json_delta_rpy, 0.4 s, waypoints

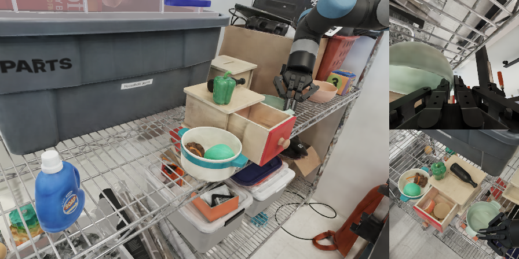R 653 -271 65, -33 61 -72, -85 -52 -4, 6. Camera 360 371 346, 62 -60 -51, -65 -75 9

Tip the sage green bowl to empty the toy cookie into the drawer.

{"arm": {"position": {"x": 0.0, "y": 0.0, "z": -7.1}, "grip": 0.30}}
